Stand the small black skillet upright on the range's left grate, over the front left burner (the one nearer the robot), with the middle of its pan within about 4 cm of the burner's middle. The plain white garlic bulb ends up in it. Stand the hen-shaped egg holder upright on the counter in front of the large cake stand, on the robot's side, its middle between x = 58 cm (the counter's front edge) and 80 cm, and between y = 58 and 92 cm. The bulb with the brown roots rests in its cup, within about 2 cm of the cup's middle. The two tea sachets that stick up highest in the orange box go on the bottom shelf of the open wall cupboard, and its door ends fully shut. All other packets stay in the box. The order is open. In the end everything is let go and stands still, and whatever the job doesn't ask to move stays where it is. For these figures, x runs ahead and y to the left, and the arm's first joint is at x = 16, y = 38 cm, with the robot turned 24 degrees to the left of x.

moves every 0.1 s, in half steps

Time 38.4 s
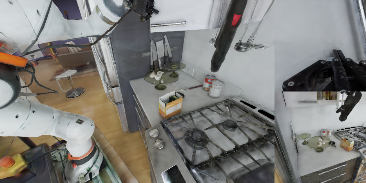C534 R526499432575534557474594478001e411515308

R580492641
R592492636504502504498
R602490630504502504498
R609490619
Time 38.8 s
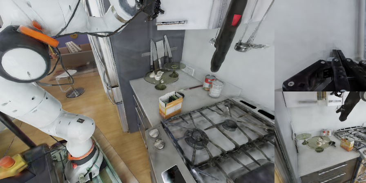C534 R537499449575535556473594479001e419512327

R615488609
R608486593
R602484580
R585484562
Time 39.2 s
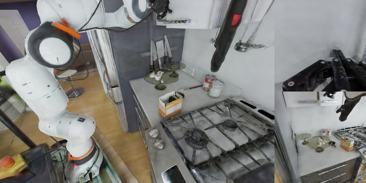C534 R551500462575535556472594479001e426514346

R572484549
R562484533
R553486522
R543490512
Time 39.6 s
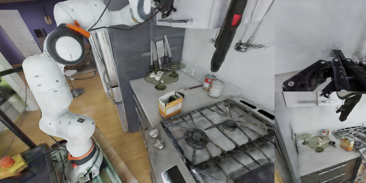C534 R559499467576533556474594479001e430517357

R532492507
R526496505
R522496503
R520498501500500506498
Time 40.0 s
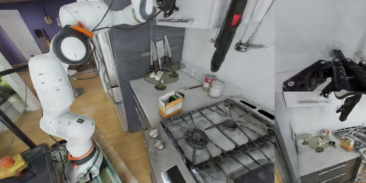C534 R562498468577532556475595479001e432519360

R518500501500498506498
R514502499500498508498
R514504499500500506498
R514506497500500506498
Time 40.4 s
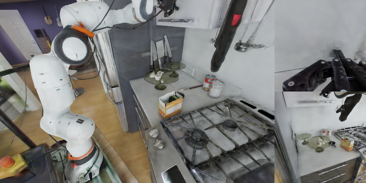C534 R562497469576533556475595479001e432519361

R514506497
R514506497
R514506497
R514506497
R514506497
R485512485
R455518470
R424530453498500506498
R397540436496500510498
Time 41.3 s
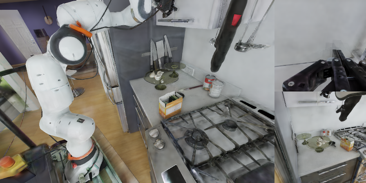C534 R558498468578532554477594477001e430517357

R400570410481498521514
R411598390465498530506
R436632375448500536512
R454650374436500539500
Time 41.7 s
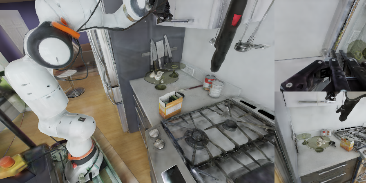C534 R550510454575549545467586461012e425513343

R465666387437498535511
R472672403441498531500
R477680423455498524500
R479684435465498520500
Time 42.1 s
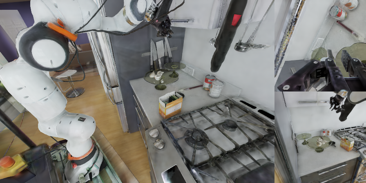C534 R549533443568568528457568440020e424512339

R481686441473498515500
R479684443477498513500
R480678449482498511500
R480676453484498511500
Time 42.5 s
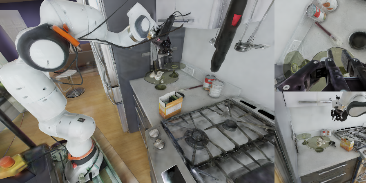C534 R549561436563575518454555430020e424512339

R482676455486500511500
R486676457486502511500
R490678458486504511500
R492678460486504509500
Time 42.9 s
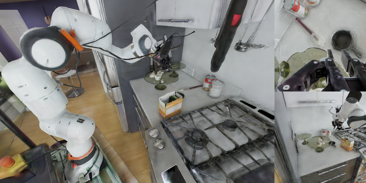C534 R548586430560579511453546425020e426513342

R494674462486504509500
R496668462486504509500
R503654468490504506500
R511640471492504504500
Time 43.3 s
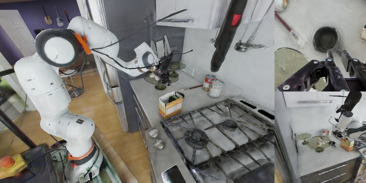C534 R547610425557582505451538421020e429515350

R521618479496506504500
R527602483498506502500
R532580491
R532566495502506502500
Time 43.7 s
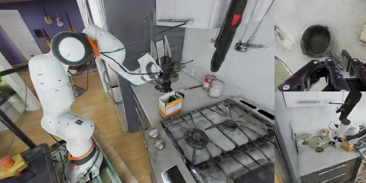C534 R551626423556583502451535420020e433519359

R528544499504506502500
R524530501504506502500
R514518503506506502500
R508510506506506504500
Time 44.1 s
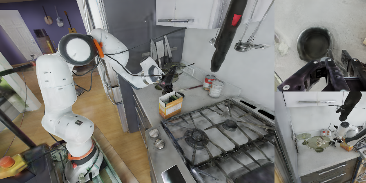C534 R554630423557582501451534420020e436521363

R502506504506506504500
R502504504506506504500
R500504502506504504500
R500504502506504504500
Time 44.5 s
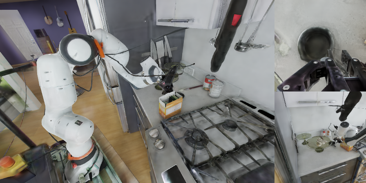C534 R554630423556583501450535421020e436521363

R500504500504504504500
hold
hold
hold
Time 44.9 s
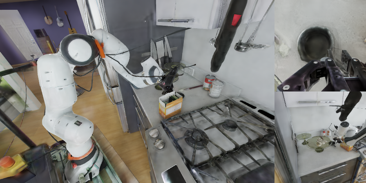C534 R554631423555583502448536422020e437521363

hold
hold
R510510502
R520524503498504500500
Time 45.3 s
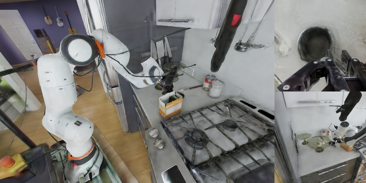C534 R554631423555583502448536422020e437522364

R526532503
R530538505
R530538505
R530536505
